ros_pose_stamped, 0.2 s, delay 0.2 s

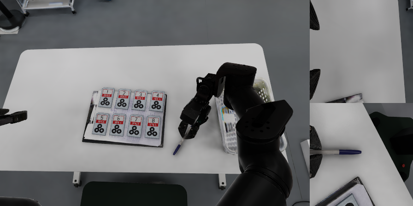R 367 -267 19, -43 27 -86, 53 85 0, 8. L 401 325 184, 57 -5 -82, -8 -100 0, 64. Camera 133 -214 858, 41 8 -91, 3 -100 -7
right_pose: {position: {x: 0.3673, y: -0.2673, z: 0.0188}, orientation: {x: -0.266, y: -0.927, z: -0.072, w: 0.254}}
right_gripper: {position: 0.0079}
left_pose: {position: {x: 0.4007, y: 0.3251, z: 0.1841}, orientation: {x: 0.954, y: -0.040, z: 0.297, w: 0.013}}
left_gripper: {position: 0.0642}

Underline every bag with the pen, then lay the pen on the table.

right_pose: {position: {x: 0.3675, y: -0.2662, z: 0.0181}, orientation: {x: -0.266, y: -0.927, z: -0.072, w: 0.254}}
right_gripper: {position: 0.0304}
left_gripper: {position: 0.0635}
